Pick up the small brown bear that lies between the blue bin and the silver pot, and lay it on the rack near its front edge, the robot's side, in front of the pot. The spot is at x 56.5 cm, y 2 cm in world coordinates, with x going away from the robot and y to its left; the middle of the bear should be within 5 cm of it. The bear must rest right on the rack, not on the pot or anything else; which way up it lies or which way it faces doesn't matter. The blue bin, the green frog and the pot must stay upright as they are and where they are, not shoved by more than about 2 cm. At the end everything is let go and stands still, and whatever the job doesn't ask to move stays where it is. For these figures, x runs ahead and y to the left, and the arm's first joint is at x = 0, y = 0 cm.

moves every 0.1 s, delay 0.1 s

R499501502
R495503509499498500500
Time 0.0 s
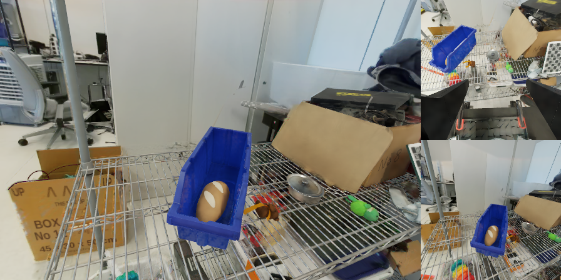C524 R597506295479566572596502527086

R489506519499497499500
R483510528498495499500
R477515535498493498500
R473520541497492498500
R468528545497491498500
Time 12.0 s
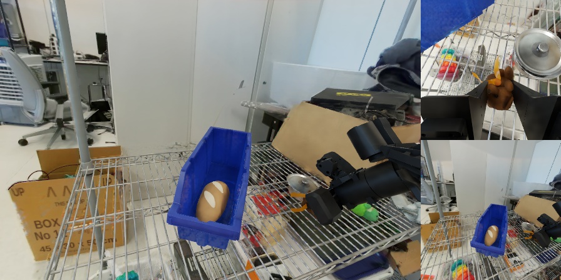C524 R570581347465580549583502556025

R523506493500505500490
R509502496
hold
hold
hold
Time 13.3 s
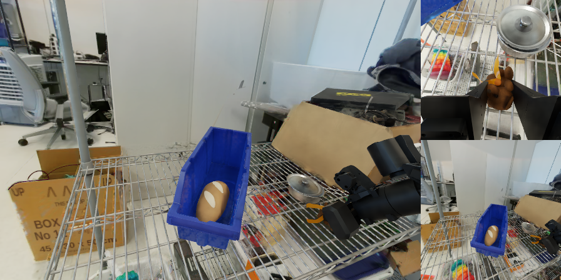C524 R578586345468579552586501551025

R500502500500500500540
R500501500500499500540
R500500500500500500540
R500500500499500500525
R499501499499500500506
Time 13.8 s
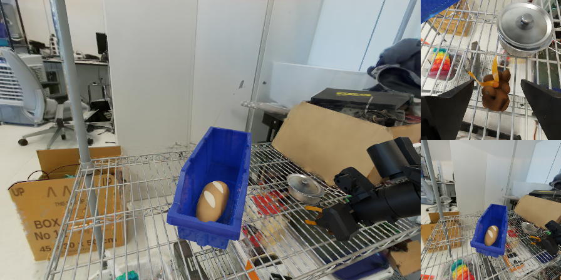C524 R578587345468579551586502551071

hold
hold
hold
hold
R502490497
R504481494
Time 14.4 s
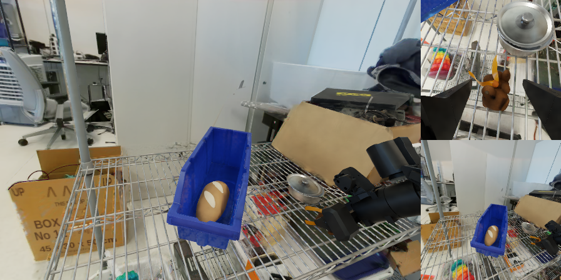C524 R578586345468580551586502551076

R508466489
R510457485
R510452483
R510453483
R506472490
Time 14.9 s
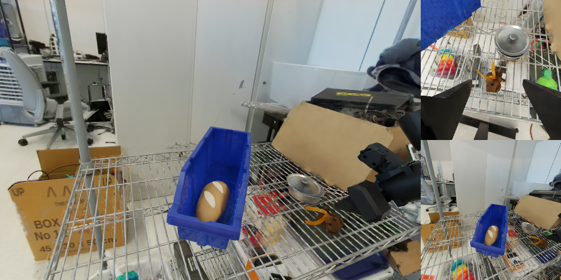C524 R582567339468579551586502551076

R502492496
hold
R500502500
hold
hold
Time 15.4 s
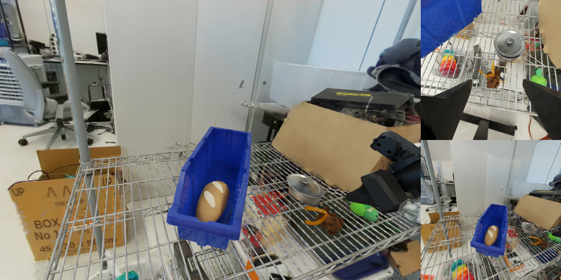C524 R583562337468580551586502551076

hold
hold
hold
hold
hold
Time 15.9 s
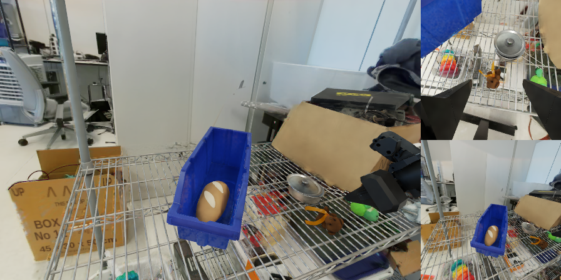C524 R583562337468580551586502551076

hold
hold
hold
hold
hold
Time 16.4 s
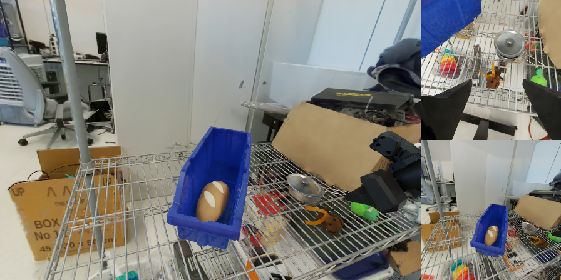C524 R583562338468580551586502551076

done
